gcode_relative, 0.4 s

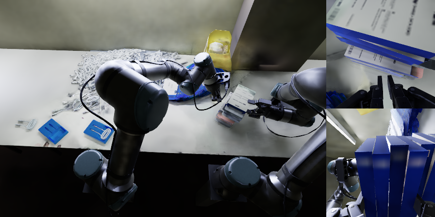R 371 -414 122, 25 97 1, 0 1 -100, 78. L 422 -287 103, -6 -47 -88, -98 17 -3, 13. Camera -189 -13 939, 54 4 -84, 5 -100 -1

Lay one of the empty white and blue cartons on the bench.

T1 G91 G1 X-0.2 Y0.3 Z23.2 A0.0 B0.0 C0.0 S38.3
T2 G91 G1 X-53.8 Y30.5 Z-7.7 A-14.9 B1.8 C22.8 S31.3
